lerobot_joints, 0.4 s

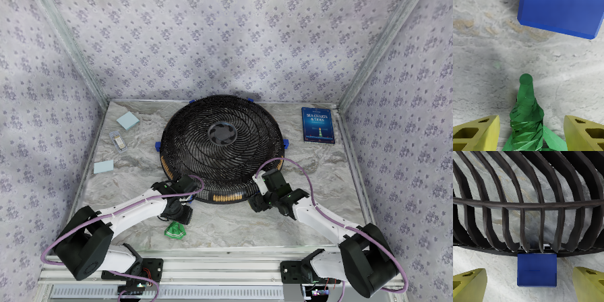R joints 31 78 38 -21 -2 -1, 257 -141 47, 39 28 -88, 56 -83 -2, 65. L joints -40 83 43 -47 -1 -23, 180 166 25, 5 -1 -100, -26 -97 0, 47. Camera -92 4 968, 51 -1 -86, 2 -100 2
{"right_j1.pos": 30.5, "right_j2.pos": 77.7, "right_j3.pos": 37.5, "right_j4.pos": -21.2, "right_j5.pos": -2.3, "right_j6.pos": -1.5, "right_grip.pos": 70, "left_j1.pos": -40.3, "left_j2.pos": 82.9, "left_j3.pos": 43.4, "left_j4.pos": -47.2, "left_j5.pos": -1.2, "left_j6.pos": -23.5, "left_grip.pos": 50}

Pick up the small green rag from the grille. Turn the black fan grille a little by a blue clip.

{"right_j1.pos": 30.7, "right_j2.pos": 77.7, "right_j3.pos": 36.4, "right_j4.pos": -18.9, "right_j5.pos": -0.7, "right_j6.pos": -1.1, "right_grip.pos": 69, "left_j1.pos": -40.2, "left_j2.pos": 83.3, "left_j3.pos": 41.3, "left_j4.pos": -44.4, "left_j5.pos": -1.4, "left_j6.pos": -23.6, "left_grip.pos": 50}
